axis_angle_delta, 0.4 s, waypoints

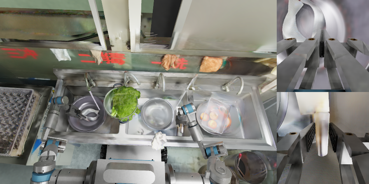R 388 -403 -78, -3 -27 -96, -14 -95 28, 26. L 447 459 -143, -6 -33 -94, -100 -1 7, 0. Camera 70 -18 1277, 42 0 -91, 3 -100 2

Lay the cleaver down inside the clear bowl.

right position: 5.1 11.6 -1.6; rotation: 0.03 0.02 1.00 20.9; gripper: 0.0
